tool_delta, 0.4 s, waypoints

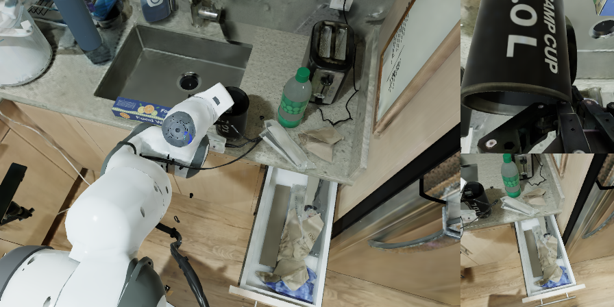R -43 770 564, 18 68 71, -97 0 25, 9. Camera 942, 0 90 44, 100 0 0

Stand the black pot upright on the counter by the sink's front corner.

R511498495500501499491
